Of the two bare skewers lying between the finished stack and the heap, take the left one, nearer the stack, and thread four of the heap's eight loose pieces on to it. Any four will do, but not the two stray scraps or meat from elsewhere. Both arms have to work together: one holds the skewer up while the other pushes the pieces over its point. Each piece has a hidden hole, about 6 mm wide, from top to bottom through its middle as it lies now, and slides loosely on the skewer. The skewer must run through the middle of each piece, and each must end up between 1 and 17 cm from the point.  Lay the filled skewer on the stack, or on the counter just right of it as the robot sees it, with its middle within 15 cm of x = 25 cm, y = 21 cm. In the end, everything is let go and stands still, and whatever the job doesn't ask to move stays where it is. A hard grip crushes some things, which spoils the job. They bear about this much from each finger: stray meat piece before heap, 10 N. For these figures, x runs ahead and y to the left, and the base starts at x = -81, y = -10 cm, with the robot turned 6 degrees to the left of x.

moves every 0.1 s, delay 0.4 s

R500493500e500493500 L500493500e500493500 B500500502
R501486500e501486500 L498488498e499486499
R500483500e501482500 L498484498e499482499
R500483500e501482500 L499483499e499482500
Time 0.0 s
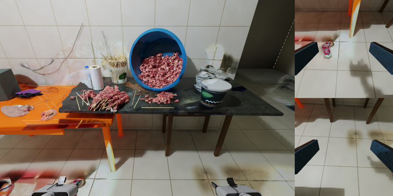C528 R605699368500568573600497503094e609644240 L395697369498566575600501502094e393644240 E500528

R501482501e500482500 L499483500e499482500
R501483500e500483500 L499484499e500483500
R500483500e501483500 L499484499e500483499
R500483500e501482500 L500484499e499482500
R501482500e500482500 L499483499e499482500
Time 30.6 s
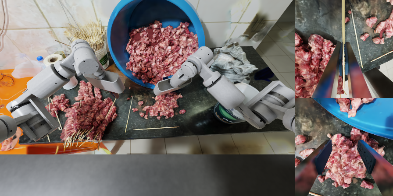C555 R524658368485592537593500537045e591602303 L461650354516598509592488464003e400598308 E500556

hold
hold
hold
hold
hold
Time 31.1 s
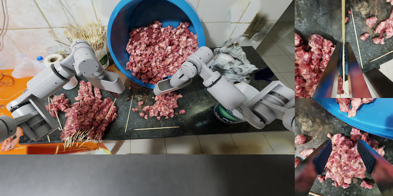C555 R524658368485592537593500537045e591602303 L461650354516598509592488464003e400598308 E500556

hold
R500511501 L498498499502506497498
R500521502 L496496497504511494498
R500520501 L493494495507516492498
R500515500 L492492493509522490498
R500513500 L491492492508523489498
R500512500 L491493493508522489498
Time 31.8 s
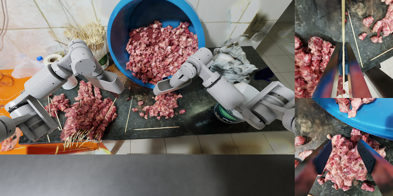C555 R523661368485591538593501536045e591603302 L462649354520597510589486457003e397599307 E500556

R500506500500500500464 L491492493508522489499
R500501500500500500464 L491492492508523490499
R500500500500500500475 L491492492509523489499
R500500500500500500488 L491491492508522489499
R500500500500500500493 L491491492508522489499
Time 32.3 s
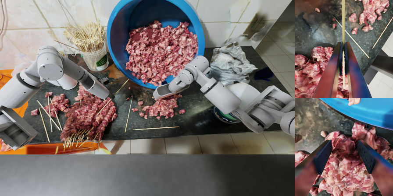C555 R524668369485591538593500536040e591605300 L458645350544589512560481422003e378603300 E500556

R500500500500500500493 L492491493508522489498
R500500500500500500493 L492491492507522489498
L492490492508522489498
R500487500 L494492494506516492498
R500474500 L496495496503511494498
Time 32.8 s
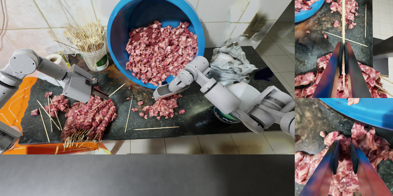C555 R524668369485591538593500536017e591605300 L453640346565576502515489402003e365603293 E500556

R495463495501497503490 L498497499502506497498
R489457490503494505490
R480462480506488510490
R472467472509484514490
R472471469509483515490e524521482
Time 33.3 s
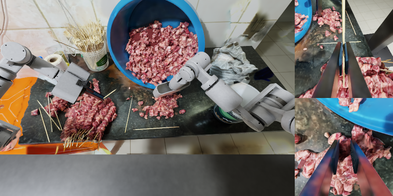C555 R522661368484591538593501538017e592604301 L449637343574566488483501401003e362601293 E500556

R471471469509483515490e522519482
R471471468509484515490
R470470468509483515490
R470469468509483516490
R471470469509483516490
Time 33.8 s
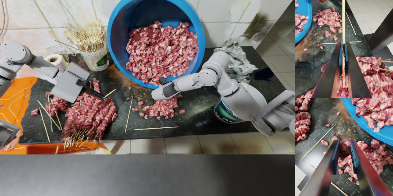C555 R509641355454578541578513562017e602609297 L449636343574566488483501401003e363600293 E500556

R471472470508484514490
R472473472507486514490
R474479486505491509490e499497503
R476485499502496504490e489492511
R478487506
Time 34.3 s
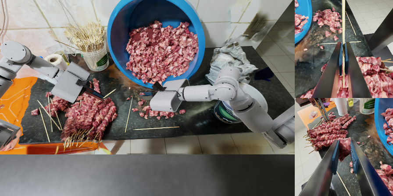C555 R493624338422553533548519586017e611615290 L449636343574566488483501401003e363600293 E500556

R481491508
R489495504
R497498501
hold
hold
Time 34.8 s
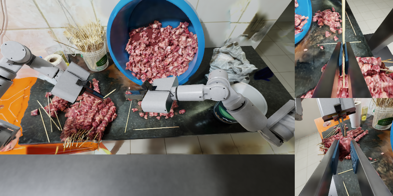C555 R480615334412541525535518592017e608614292 L449636343574566488483501401003e363600293 E500556

R497499501
R494498503
R493497504
R493497503
R493498503
R493498503
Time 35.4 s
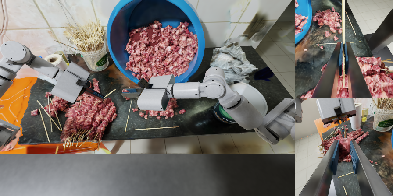C555 R477614335412541525535518592017e605613293 L449636343574566488483501401003e363600293 E500556

R493497504
R493497504
R493497503
R493498503e496494506
R493498504e496494506
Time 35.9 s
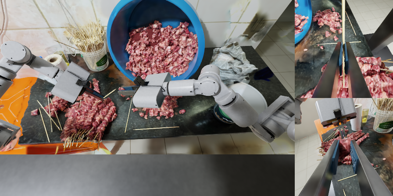C555 R474613337412541525535518592017e601612295 L449636343574566488483501401003e363600293 E500556

R493497504
R493500503
R493503502
R492505502
R492505502
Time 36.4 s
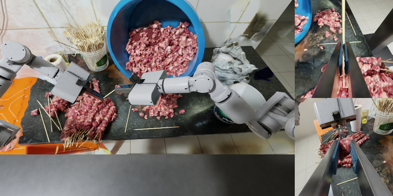C555 R470612339413541525535518592017e598610297 L449636343574566488483501401003e363600293 E500556

R493505501
R494506501
R494506501
R494506501
R494506501
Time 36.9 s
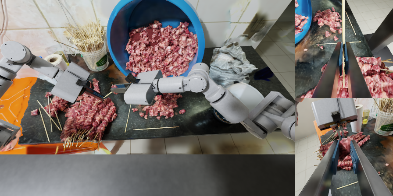C555 R466614340412541525535518592017e594609297 L449636343574566488483501401003e363600293 E500556

R494506501
R494506501
R494506501
R497504500
hold
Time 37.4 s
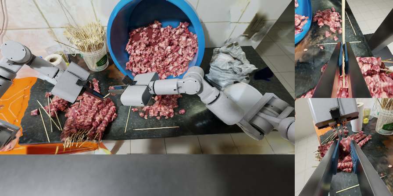C555 R463617341412541525535518592017e592610295 L449636343574566488483501401003e363600293 E500556

hold
hold
R500500500500500500514
R500499500500500500510
hold
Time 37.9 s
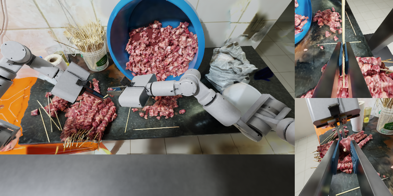C555 R461619341412541525535518592017e590611295 L449636343574566488483501401003e363600293 E500556

hold
hold
hold
R513497496500500500508
R527493491500500500508
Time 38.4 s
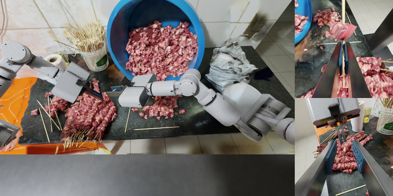C555 R461619341412541525535518592027e590611295 L449636343574566488483501401003e363600293 E500556

R540497491498502498512
R548502492497505496509
R554514500495511490505
R558525508492516486500
R559529510492518485500
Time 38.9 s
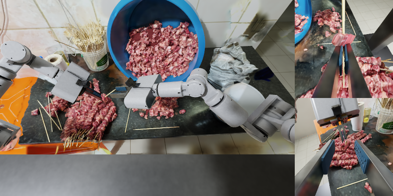C555 R468617338413541525535519592037e597612294 L449636343574566488483501401003e363600293 E500556

R558529509491518485500
R558528510491518485500
R558528510491518485500
R557528509491518485500
R557529508491517486500
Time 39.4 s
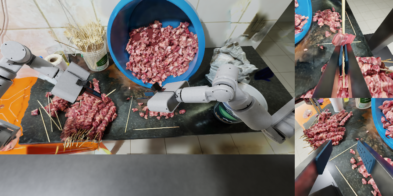C555 R498629339432563538561521576044e610612294 L449636343574566488483501401003e363600293 E500556

R555532508492515487500e514493503
R554534509493514488500e517494501
R550534508494512490500
R546534507495510492500
R528530504497506495500
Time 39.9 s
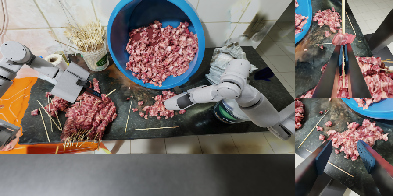C555 R529645344466584542587511548044e614609295 L449636343574566488483501401003e363600293 E500556

R510527502498502498500
R503515500
R501503499
hold
hold
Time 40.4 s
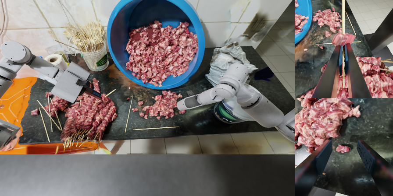C555 R551662348487591539595501531044e621609293 L449636343574566488483501401003e363600293 E500556

R498510499
R497520498
R498520498
R498517498
R499513499
R500511500
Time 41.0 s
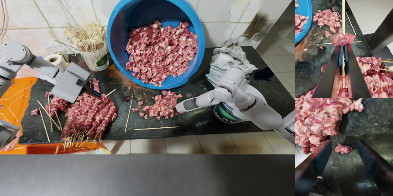C555 R550667348487592538595501531044e621611291 L449636343574566488483501401003e363600293 E500556

R500506500500500500465
R500502499500500500465
R500501499500500500475
R500499500500500500488e503497502
R500499499500500500493
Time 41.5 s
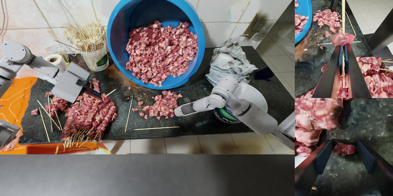C555 R550675348487592538595501531039e621614288 L449636343574566488483501402003e363600293 E500556

R501498500500500500493
R501499500500500500493
R500485500
R500470500
R488459499503496504490
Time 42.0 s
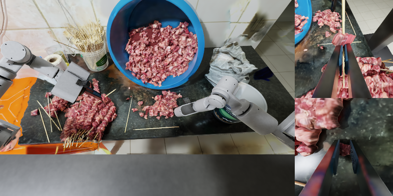C555 R550675347487591538595501531017e621613289 L449636343574566488483501401003e363600293 E500556

R478455496505493507490
R463457492507488510490
R450461490510483514490
R448463488510482515490e514486507
R449463488510483515490e520467519
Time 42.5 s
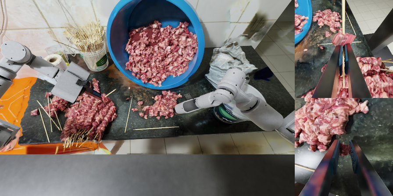C555 R546662346482590540594503535016e622609292 L449636343574566488483501401003e363600293 E500556

R449461489511483515490
R449461489510482514490
R448462488510482514490
R448462487510483515490e493504500
R450463488509483515490
